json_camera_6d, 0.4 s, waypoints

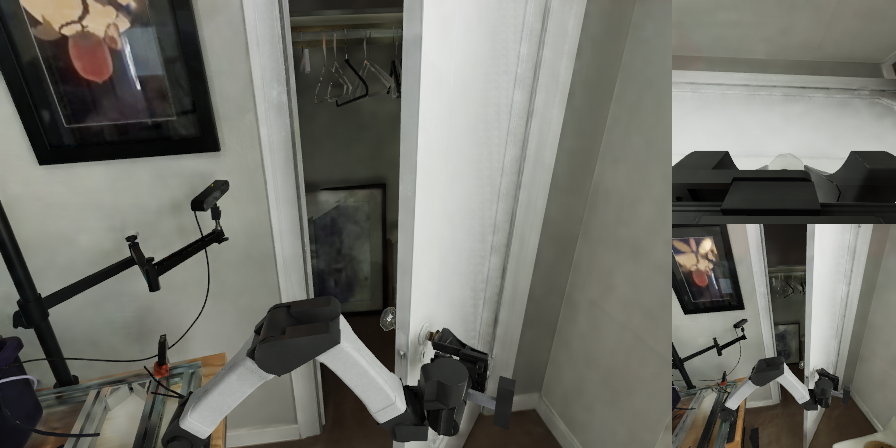R 231 252 765, 50 -36 79, 8 92 37, 51. Camera 667, -5 -92 -40
{"arm": {"position": [0.231, 0.252, 0.765], "rotation": [0.865, 0.124, -0.486, 0.078, 0.924, 0.375], "gripper": 0.051}}

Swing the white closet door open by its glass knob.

{"arm": {"position": [0.270, 0.257, 0.734], "rotation": [0.907, 0.145, -0.395, 0.027, 0.917, 0.399], "gripper": 0.011}}
